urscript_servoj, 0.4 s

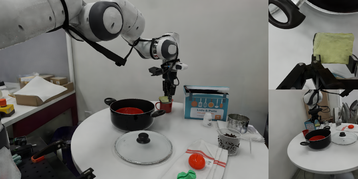R joints 3 67 -1 -49 0 113 37, 783 35 137, -5 -1 -100, 56 83 -3, 48. Camera 13 -484 440, 68 69 -26, 71 -70 0
servoj([0.0572, 1.1651, -0.0261, -0.8491, -0.0082, 1.9643, 0.6522])
rq_move(116)

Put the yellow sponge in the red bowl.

servoj([0.1627, 0.8469, -0.0591, -1.3750, 0.0274, 2.1627, 1.0215])
rq_move(231)
